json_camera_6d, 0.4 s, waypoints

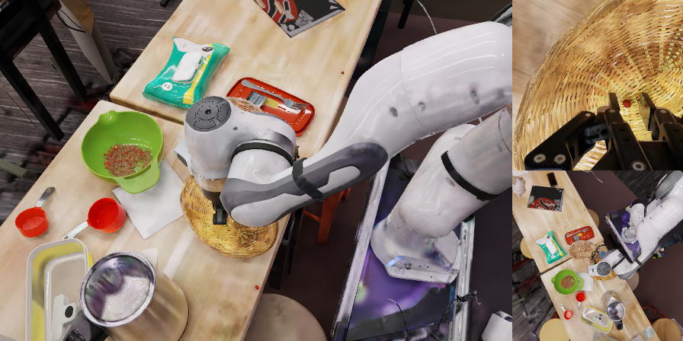R -71 91 903, 1 51 86, 0 86 -51, 27. Camera 848, -1 -52 -86
{"arm": {"position": [-0.071, 0.091, 0.903], "rotation": [1.000, -0.006, -0.003, 0.004, 0.857, -0.515], "gripper": 0.027}}

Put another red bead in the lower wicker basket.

{"arm": {"position": [-0.043, 0.105, 0.805], "rotation": [0.891, 0.384, -0.241, -0.454, 0.765, -0.457], "gripper": 0.026}}
